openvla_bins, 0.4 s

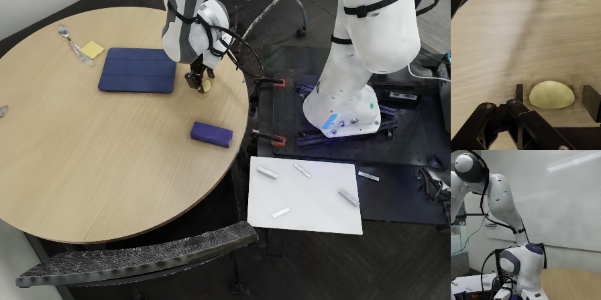R -63 -223 1036, 17 52 84, -47 79 -40, 66. Camera 848, 0 -46 -89

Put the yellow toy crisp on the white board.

128 128 129 128 128 128 192
